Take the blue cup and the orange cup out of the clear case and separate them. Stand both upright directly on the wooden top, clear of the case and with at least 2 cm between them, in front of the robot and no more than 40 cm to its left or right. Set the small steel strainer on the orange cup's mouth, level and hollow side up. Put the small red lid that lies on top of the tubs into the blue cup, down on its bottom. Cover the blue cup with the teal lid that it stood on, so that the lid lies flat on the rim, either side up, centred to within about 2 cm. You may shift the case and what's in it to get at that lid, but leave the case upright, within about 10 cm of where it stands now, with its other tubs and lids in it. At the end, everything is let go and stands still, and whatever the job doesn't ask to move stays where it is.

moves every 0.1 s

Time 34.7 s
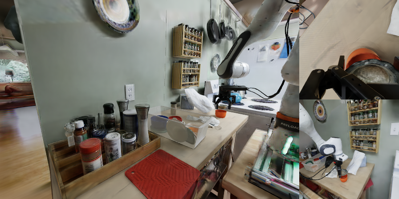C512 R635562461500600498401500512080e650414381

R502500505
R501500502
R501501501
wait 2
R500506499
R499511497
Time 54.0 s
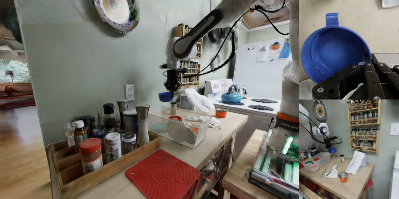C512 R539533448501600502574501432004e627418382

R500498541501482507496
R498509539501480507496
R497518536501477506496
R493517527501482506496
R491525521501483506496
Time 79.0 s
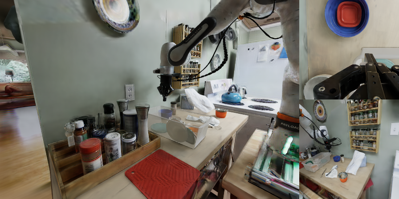C512 R526541445497600507571507430000e620422386

R500504463498499496500
R500504467498499496500
R501505473498499496500
R502506476499499497500
R501505480499500497500
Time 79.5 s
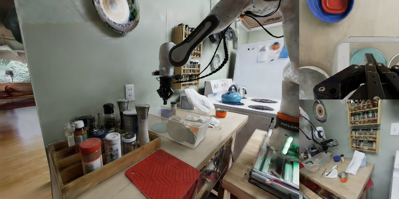C512 R526544433501600505572503431000e620421383

R501504482
R500503485499500498500
R499501490
R499501491
R499501491
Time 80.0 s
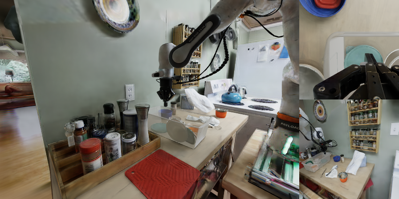C512 R526546429502600504572502431000e619421383

R499502489499499498500
R498502488
R498501491
R498500494
R498500496
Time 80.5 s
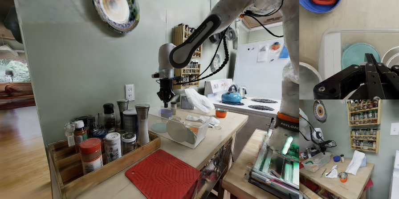C512 R526546427503600504573501432000e619421382

R498499497
R498499497
R498499499
R498499500
R498499502
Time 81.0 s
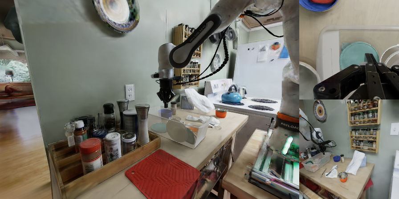C512 R526546426504600504573500432000e619421382

R498499502
R498500502
hold
R499502501
R499502501
R500502501
R500502501
R499502501
hold
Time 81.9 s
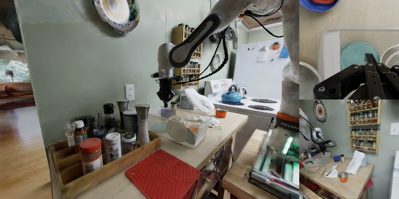C512 R526546426504600504573500432000e619422382

hold
hold
hold
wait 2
R503506503501500499500
R506512507502499498500
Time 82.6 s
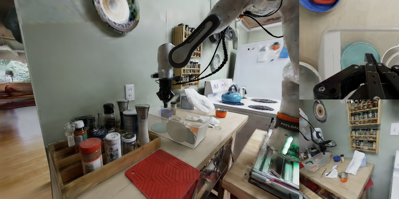C512 R526547427504600504573500432000e618422383

R508525511503499498500
R509537513504500497500
R506533511503500499500
R502539507
R499540504
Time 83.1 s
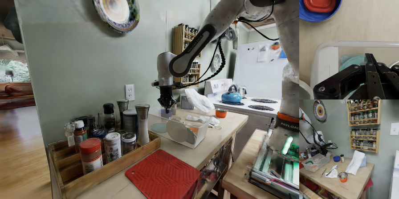C512 R529558430509599507574498433000e613425387

R499536502
R499534501
R499530501
R499523501
R498519501
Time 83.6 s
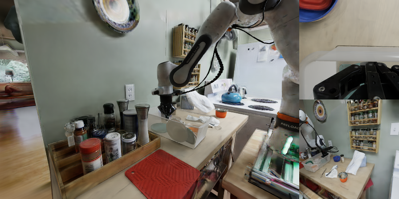C512 R529570430509599506574498433000e608430390

R498516501
R498514501
R498512501
R497511501
R497511501
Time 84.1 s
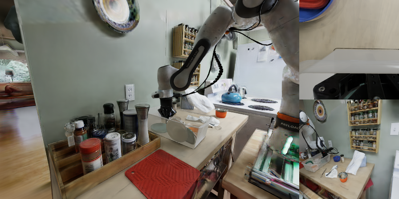C512 R529574430509599506574498433000e606432392

R497511501
R497510501
R497507502
R496504502
R496503502
R497503501
R497503501
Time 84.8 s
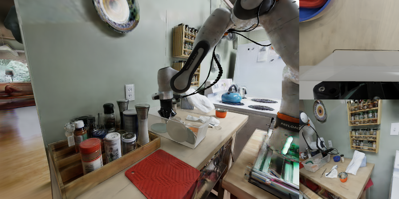C512 R529576430509599506574498433000e605433393

R497503501
R498503500
R499503500
R500503500
R501503499
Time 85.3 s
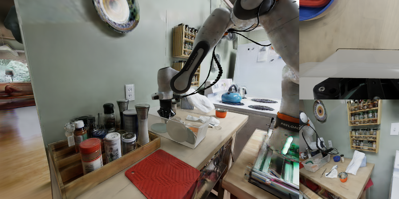C512 R528576431507599508574500433000e605433392

R502503499
R501501497
R499499495
R498498493
R497497493
R496497492
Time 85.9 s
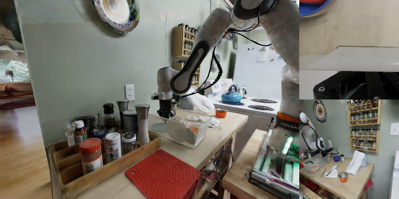C512 R527576430507599508574500433000e604433391

R495497492
R495497492
R494497492
R493497491
R492497491
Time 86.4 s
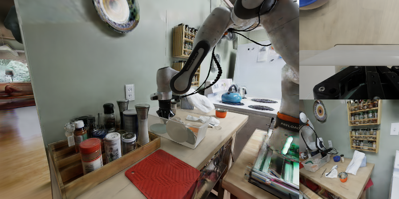C512 R526576427507599508574501433000e604433390

R491497491
R490497491
R491497491
R491497491
R491497491
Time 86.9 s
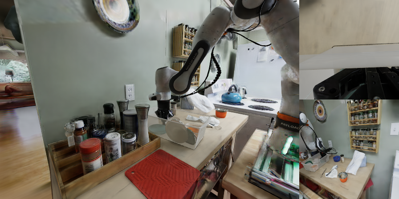C512 R524576425506599509574501433000e603434390

R491497491
R491497490
R491497490
R492497490
R492497490
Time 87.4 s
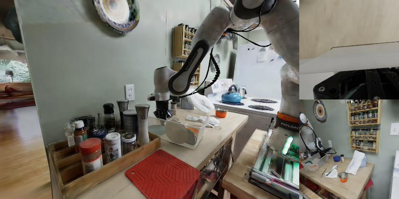C512 R521576423505599509574502433000e602434389

R492497489
R493497489
R493497489
R493497489
R494497489499500497500
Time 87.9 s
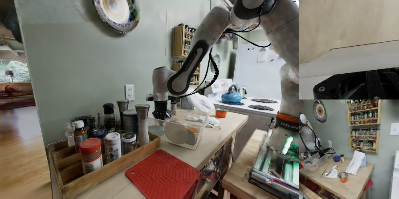C512 R518576421505599509574503433000e601435388

R494497488499500497500
R494497488499501497500
R494497489499501497500
R493497487
R491497485
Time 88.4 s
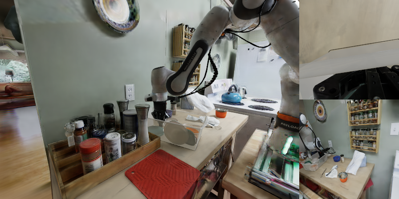C512 R517576420506599509574502432000e600435388

R490497483
R488497481
R486497479
R485497477
R500500500500500500500
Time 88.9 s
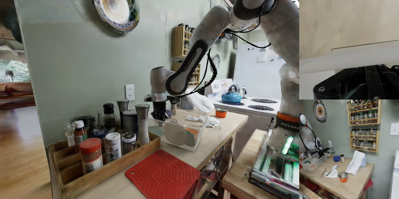C512 R517576419507599510573502432000e600435387

R500500500
hold
hold
R500501502498492500500
R499503504497484500500
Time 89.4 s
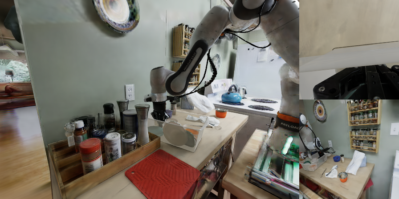C512 R517576419507599510575502434000e599435387

R499503503497486500500
R500503501497490500500
R498502496498494499500
R496502492498496499500
R494501489498497499500
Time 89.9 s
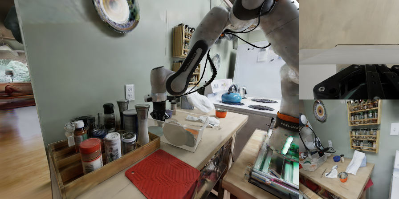C512 R516576419506599510581501441000e600436388

R492500486498498499500
R492496487498498499500
R493493487498498499500
R493487487498498499500
R493482487
R493476486
R493471486
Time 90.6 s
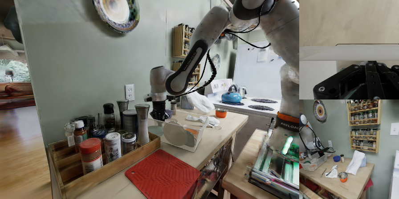C512 R516576419506599510581501441000e600435388

R493467484498498500500
R493466483497498500500
R494466481496498500500
R494467480495499501500
R494468478493499502500
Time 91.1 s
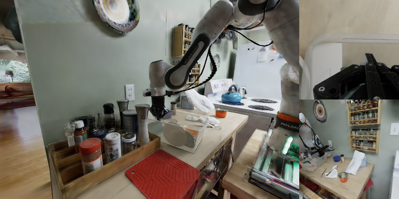C512 R514568419505599511581503442000e603432387

R494470477492499502500
R495471474491498502500
R495473472491498502500
R495475470491498502500
R495476469491498502500
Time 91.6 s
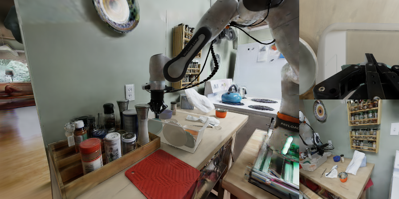C512 R511560417501600506581503441000e606429386

R494478467491498502500
R494480466491498502500
R493482464490498502500
R493485463490497502500
R492487461490497502500
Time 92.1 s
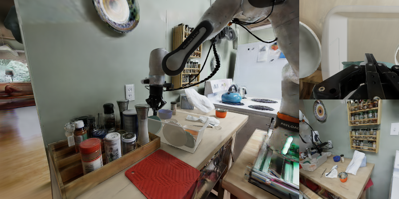C512 R508554412496600501581504441000e609427385

R492490460490497502500
R491493460490497501500
R492496461490498501500
R495500466491498500500
R497503468492497500500
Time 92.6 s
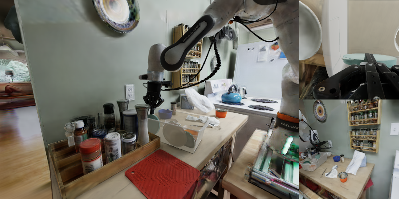C512 R503550405492600496580504441000e610427384

R498505471492497499500
R499506473492497499500
R500507475493497499500
R500508477494497499500
R500509479494497498500
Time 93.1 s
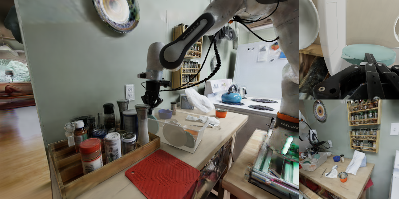C512 R501549401490599493581504441000e610426383

R501509481495498498500
R502509484495498498500
R503510487495498498500
R503510488495499498500
R503510488495499498500
R503510488495498498500
R503509488496498498500
R504509488496498498500
R504509488496498498500
R502510486496498498500
R500510483496498498500
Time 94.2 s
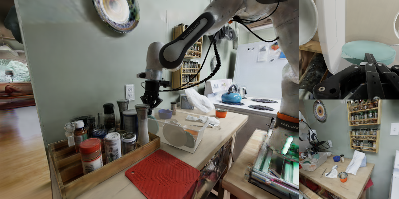C512 R500548399490599492581504442000e609427383

R498510481496498498500
R497510480496499498500
R499510482496499497500
R501510486496499497500
R503510489496499497500
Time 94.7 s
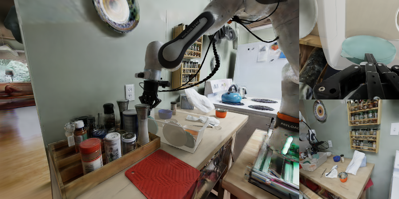C512 R498548396489599492582504442000e609427383

R504510490496500497500
R504505490496500497500
R505500489496499497500
R505491490496499497500
R505482490496499497500
R505481492491500500500
R505479494487501504500
R506479498484501508500
